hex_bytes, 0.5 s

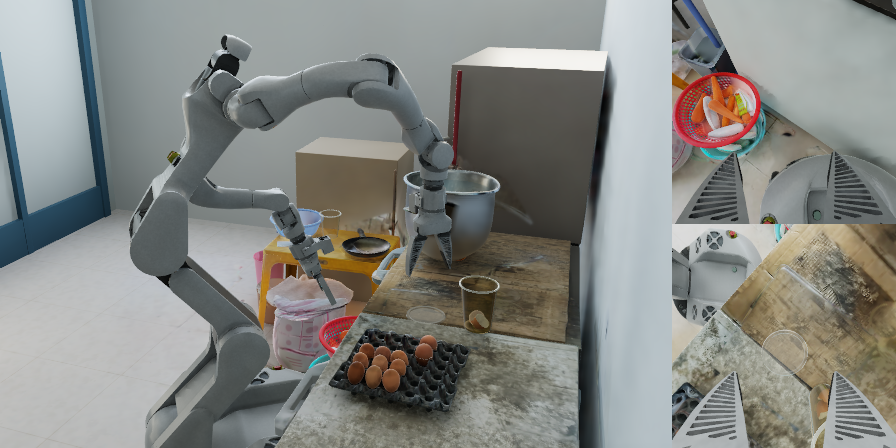R 261 751 1695, 0 100 0, 91 0 40, 118. L -28 1033 2101, 40 91 8, 28 -4 -96, 119. Base. Camera 904, 0 34 94, 100 0 0

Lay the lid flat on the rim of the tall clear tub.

7F87F794D8087FF80D004800800800800800800024800800800
